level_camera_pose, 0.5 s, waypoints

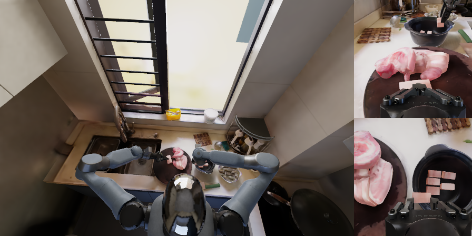R 182 1099 446, 8 98 20, 100 -8 1, 31. L -53 1153 506, 81 58 9, 10 0 -99, 0. Camera 1433, 1 76 64, 100 -2 0
R546775362508598520600492501031 L487788377581558509510500401000

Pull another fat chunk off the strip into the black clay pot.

R564778362513598515599488493029 L487788377581557509510500401000
